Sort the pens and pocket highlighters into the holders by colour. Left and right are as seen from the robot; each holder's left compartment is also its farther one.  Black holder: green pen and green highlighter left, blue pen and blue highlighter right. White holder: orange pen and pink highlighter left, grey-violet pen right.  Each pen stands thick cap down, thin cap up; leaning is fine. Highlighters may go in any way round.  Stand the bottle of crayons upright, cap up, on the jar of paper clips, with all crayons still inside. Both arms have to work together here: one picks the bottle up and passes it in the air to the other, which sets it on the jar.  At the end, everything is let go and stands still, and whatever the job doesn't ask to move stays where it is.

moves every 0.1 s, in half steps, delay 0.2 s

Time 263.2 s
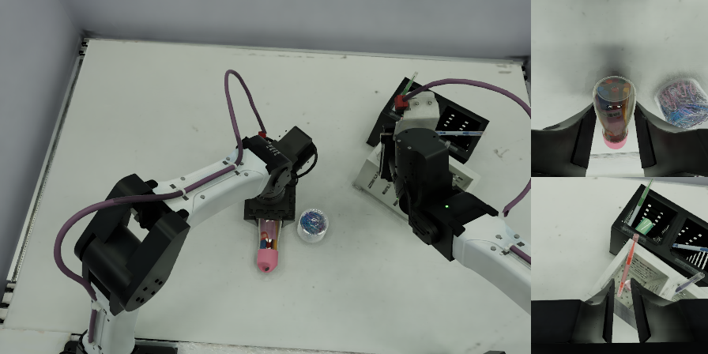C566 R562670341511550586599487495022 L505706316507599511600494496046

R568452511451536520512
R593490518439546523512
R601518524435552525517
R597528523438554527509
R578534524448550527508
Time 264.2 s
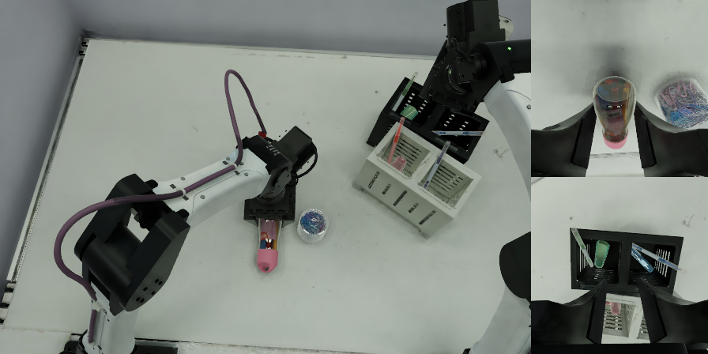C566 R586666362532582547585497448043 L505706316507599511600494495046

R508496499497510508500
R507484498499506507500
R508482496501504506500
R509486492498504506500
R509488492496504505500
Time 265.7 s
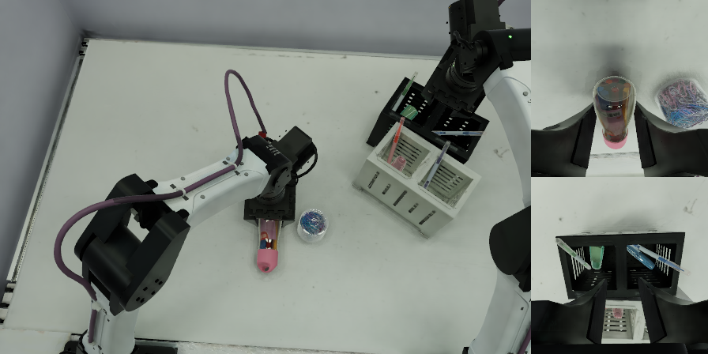C566 R587667362531586541582499442043 L505706316507599511600494495046

R497500533516500500500
R498518534516500500500
R500536526513500500500
R503558512506500499500
R505556507
R506542505506500499500
R506534502504500498500
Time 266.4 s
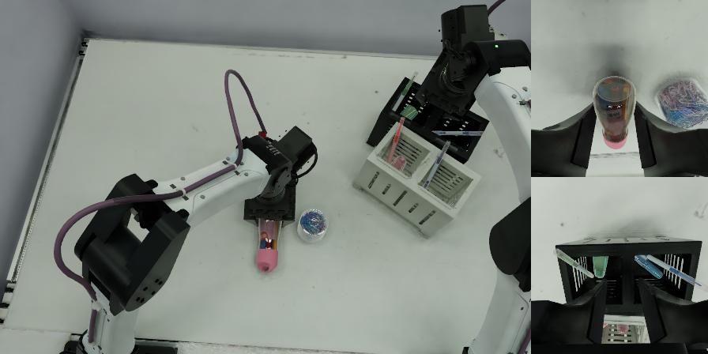C566 R587676365531585543582500442043 L505706316507599511600494495046

R507520498503498500500
R507516491500498500500
R506510489
R504502488
R502496491
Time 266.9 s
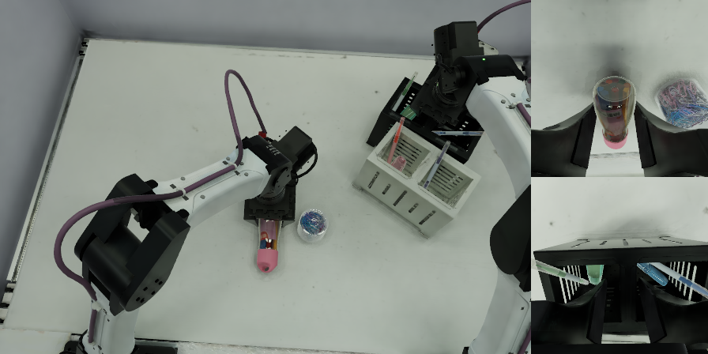C566 R587683365531586541581499442043 L505706316507599511600494495046

R501494493
R502492494501498498460
R502492494501498498460
R502490494501498498470
R499490494503498500482
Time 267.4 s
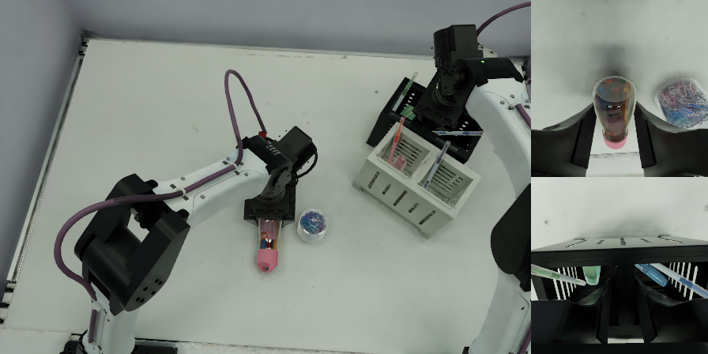C566 R588684364531586541581498442019 L505706316507599511600494495046

R498490496501498498482
R500490497501498498482
R500490497
R501490498
R501490498
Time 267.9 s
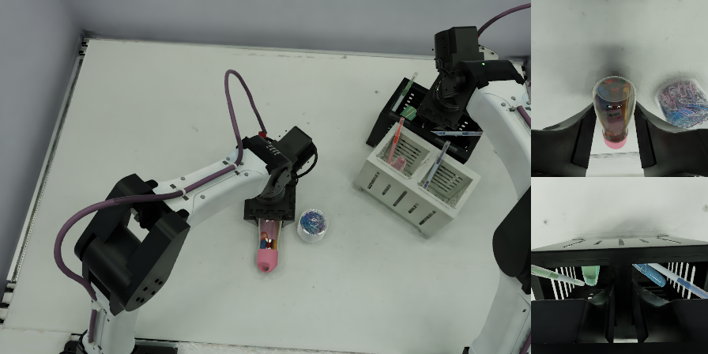C566 R588684364531586541581499442019 L505706316507599511600494495046

R501490498
R501492498
R501492498
R501492498
R501492498
R501492498
R501492498
R502494501
R502494504
R501494506
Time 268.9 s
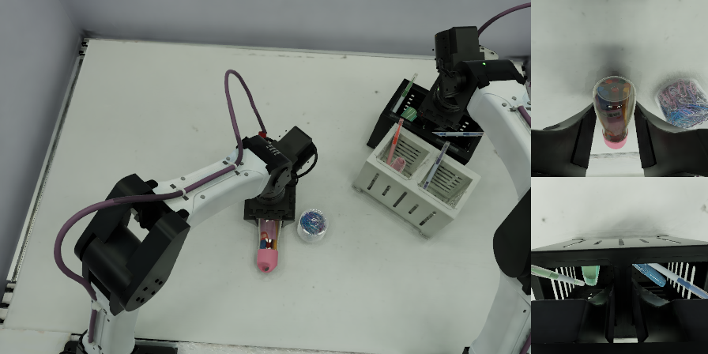C566 R588684363531586541582498443019 L505706316507599511600494495046

R501494506
R500494500500502500490
R501494496497502500490
R501488498497500500490
R499484502
R494480511499496502490
R490478523503492502490
R487482536506488502490
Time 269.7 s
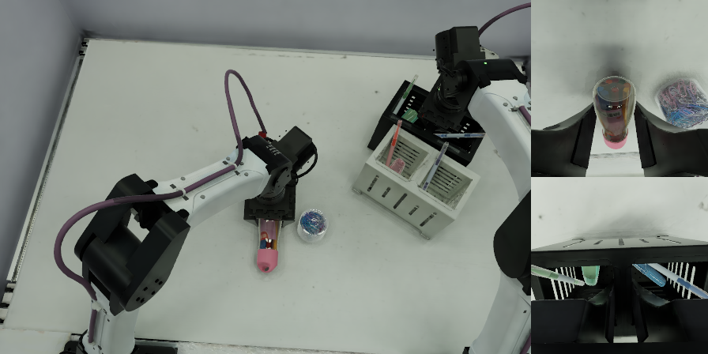C566 R588683361531587539582496443019 L505706316507599511600494495046

R482492545508486503490
R482498552508488503490
R480506558509488502490
R483516558509490502490
R483528553507492501490
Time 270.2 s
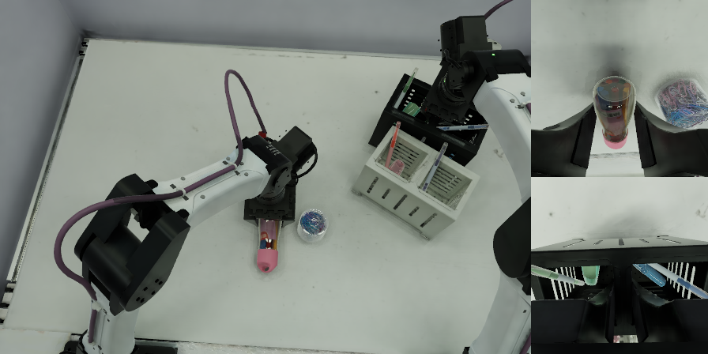C566 R587677364528586543586498448019 L505706316507599511600494495046

R485532544506496502490
R485530542508498503490
R486526540509498502490
R486524537509498502490
R486526534506498502490
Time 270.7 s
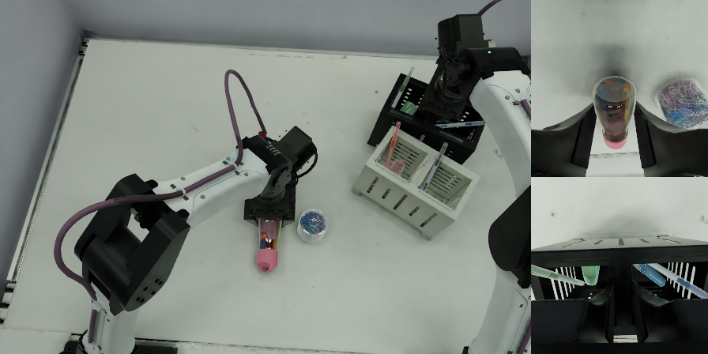C566 R587680365527587542587497450019 L505706316507599511600494495046

R486526530
R486528530
R486528530
R486528530
R486528530
R488524528
R489512524
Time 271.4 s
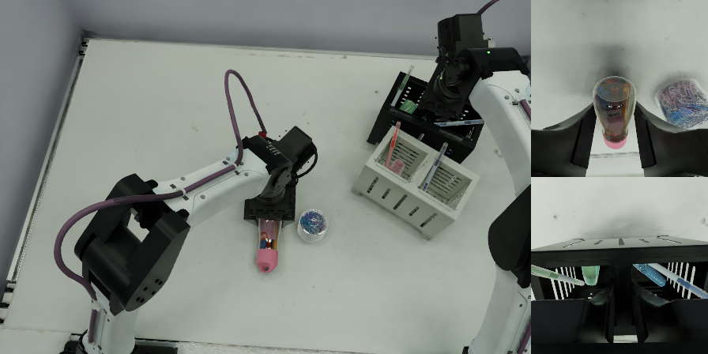C566 R587681367527586542587497451019 L505706316507599511600494495046

R492496519506500502490
R497492508
R500494503
R503494500
R503494500
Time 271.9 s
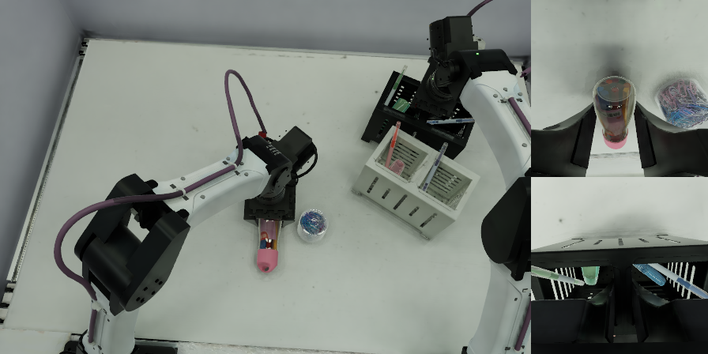C566 R585684370526586544587498452019 L505706316507599511600494495046

R503494500
R501494498
R502498497
R502500494
R504500495
R504500495
R502500497
hold
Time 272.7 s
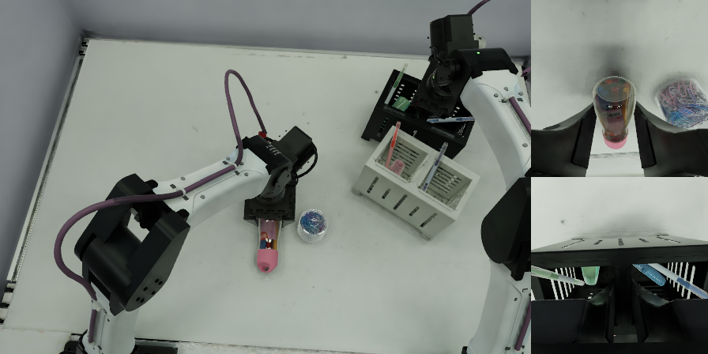C566 R585683370526586544587499452019 L505706316507599511600494495046

hold
hold
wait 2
R503498500501500498524
R503498500501500498524
R503498500501500498523
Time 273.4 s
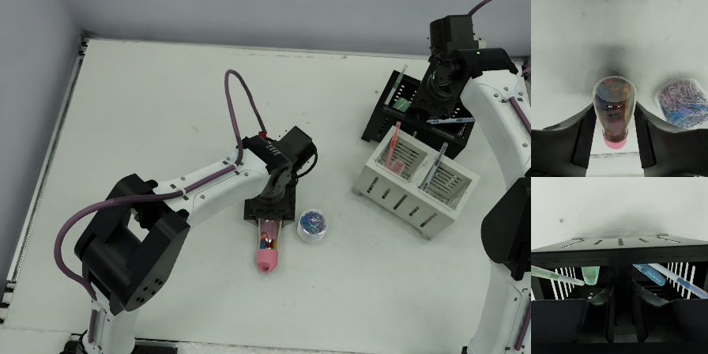C566 R585683370526586544587498451019 L505706316507599511600494495046

R502506491
R501510488
R501512488
R500514487
R500512467486500499500 L500492500501498498490
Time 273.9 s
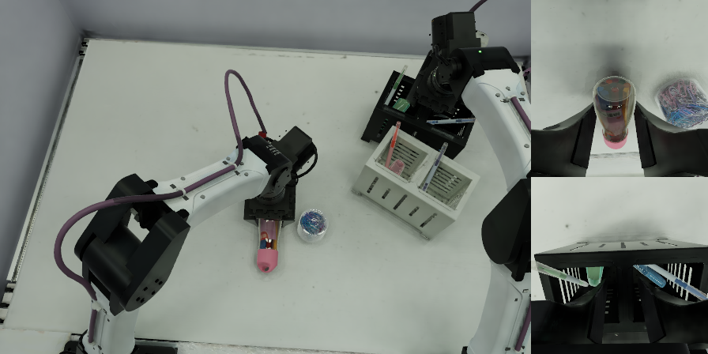C566 R585681371526584547587500451042 L505706316507599511600494495046

R504510447476500499500 L500484500504498495490
R499486443476498499500 L501460496506498492490
R495460448480498499500 L500436490508498486490
R479412488502492507500 L505408474495494473490
R463376521521484512500 L511378463484488462490
R435360520539468515500 L534356470465474444490
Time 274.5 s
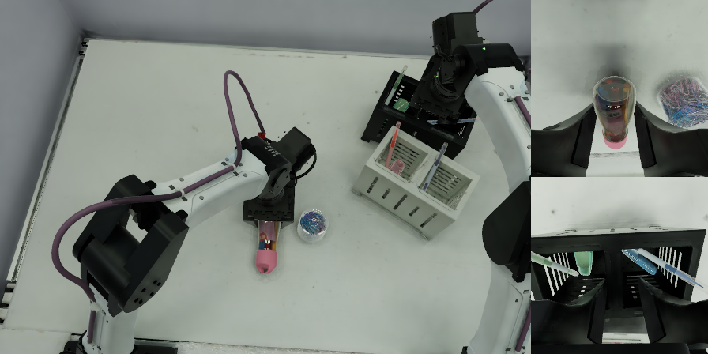C566 R586677366527587540587496451042 L503706314506599509600495495046

R411356506546454519500 L547350479450462435490
R389368460549436516500 L560356499436450426490
R377376436553424514500 L568362508428444423490
R376406418558418507500 L568378513421444422490
R378420416562414506500 L567390515417444421490
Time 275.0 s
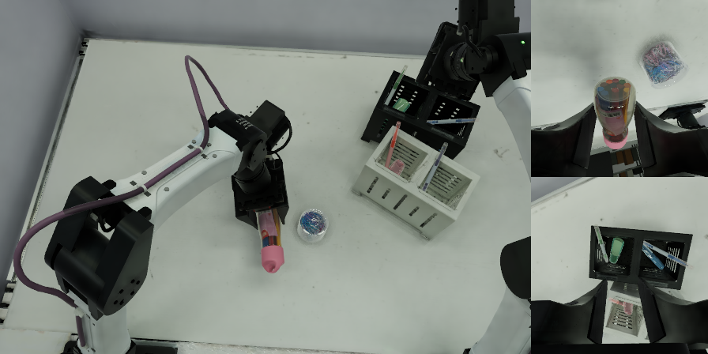C566 R574651361508575566595514472042 L506689313534593487592470523046

R382448417566416501507 L560394517421448425490
R383462415568416498507 L555390521427452427490
R389488408569420496517 L546398516440460437490
R394502401572424496513 L535412510445468447490
R401520393574428497521 L525430504460478461490
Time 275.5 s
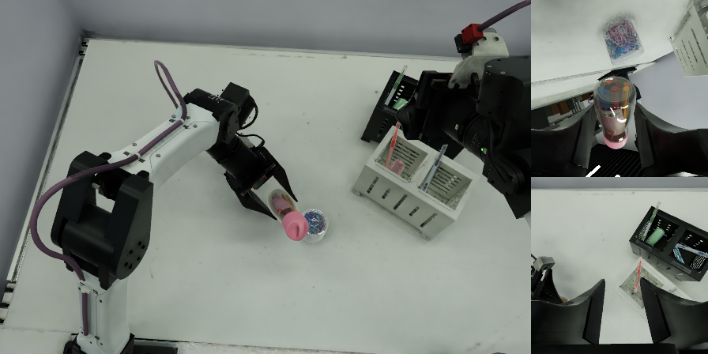C566 R557642337473548583596516522051 L512682316567566467566466567046

R406530390575430498513 L518440504471484469490
R409528390578434501514 L513444503484488475490
R410522388580436505506 L512446504493492479490
R410508404581440508500 L511446506498494480490
R413496416581442508500 L511444509501494480490
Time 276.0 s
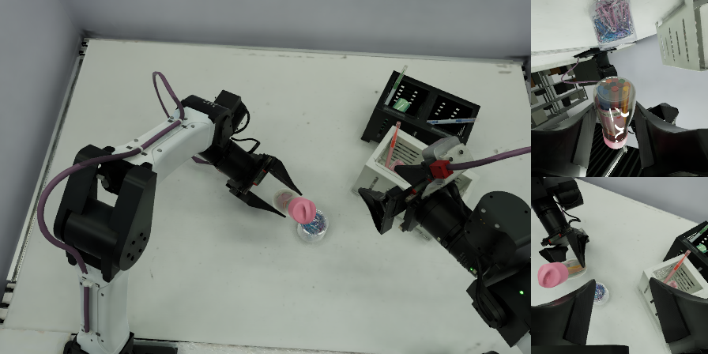C566 R544655311442517579581500559076 L514681315575555462557476578046

R419500451567450505500 L511444509502496478490
R423510475556456501500 L511444509502496478490
R434518499541468497500 L509446507502496481490
R444518509534474496500 L508452506502498484490
R461514507524482496500 L505458504506498487490
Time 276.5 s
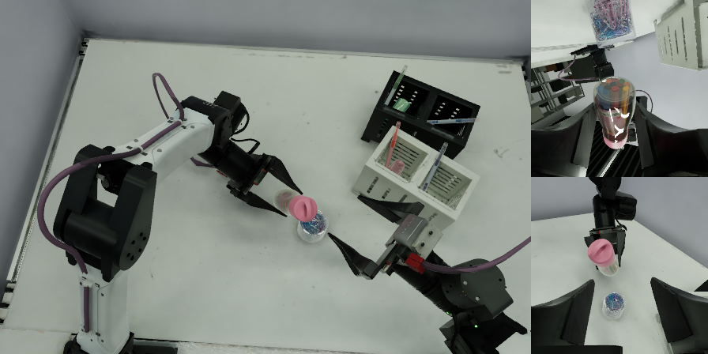C566 R531663303422495563562480576076 L515680315577552463555475580046

R472508506518486496500 L503466502506500489490
R480504499511490496500 L503478502505500494490
R484504498508490496500 L502494501
R485502496505490497500 L502504501
R485502496505490497500 L500506503
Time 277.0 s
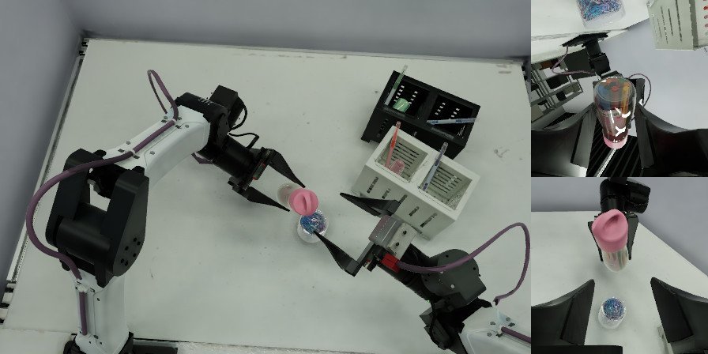C566 R528666305420493559559474576076 L515674315581547464553471580046

R485506496505492497500 L502506501
R485506496504492498500 L502506501
R487504497502492497500 L500506500
R490500497501494498500 L500506500
R492494497 L502506501
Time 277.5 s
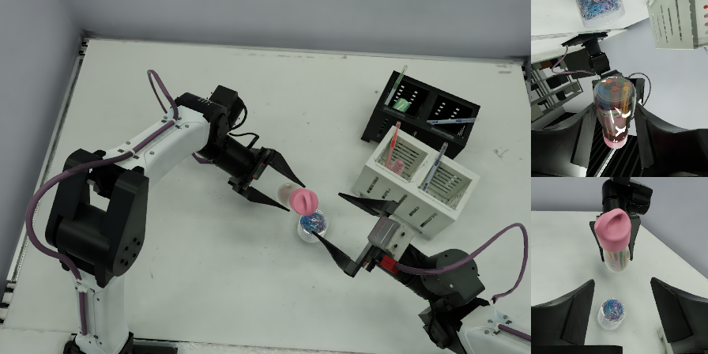C566 R527667305418493557557473578076 L515674315581547464553471580046

R496494499 L502506501
R497496500 L500506500
L500506500
L500506500
L500506500
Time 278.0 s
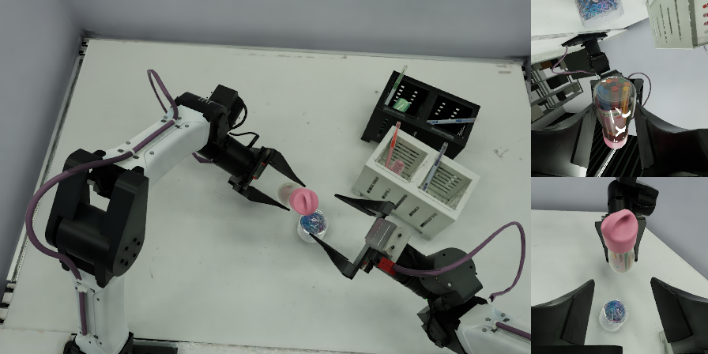C566 R526666305417493556555472578076 L515674316581547464553470580046

L500506500
L500506500
R498502509500504500500 L500506500
R493502515498506499500 L499506502
R479500524498506499500 L499506502
R468502534497508498500 L499506502
R458506541495506496500 L498506499
R454508542495506493500
